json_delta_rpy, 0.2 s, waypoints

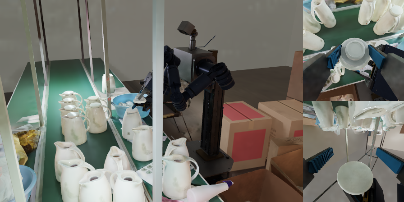R 468 194 284, 62 78 0, -78 62 1, 92. L 472 198 370, 55 -14 -82, -26 -97 -1, 54. Camera 950 1741 926, -32 -88 -34, -94 34 0

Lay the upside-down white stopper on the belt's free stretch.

{"right": {"position": {"x": -1.5, "y": -1.4, "z": 0.3}, "rotation": {"roll": -0.1, "pitch": -0.2, "yaw": 0.1}}, "left": {"grip": 0.14}}
